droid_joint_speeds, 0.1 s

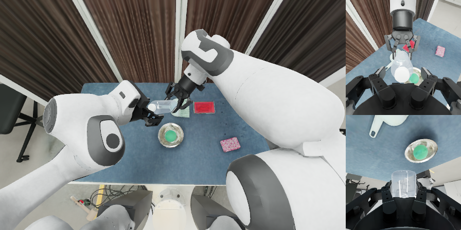R joints 16 31 -3 -94 42 92 -1, 515 39 203, -54 54 -65, -71 -70 0, 50. L joints -30 -27 13 -158 -45 162 23, 455 93 294, 45 -46 -77, -71 -70 1, 84. Camera 223 -1 800, 38 4 -92, 9 -100 -1

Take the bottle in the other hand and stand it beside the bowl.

[-0.01, 0.04, 0.00, 0.04, 0.00, -0.01, 0.00, 0.88, -0.11, 0.09, 0.07, 0.03, -0.14, 0.07, 0.12, 0.01]
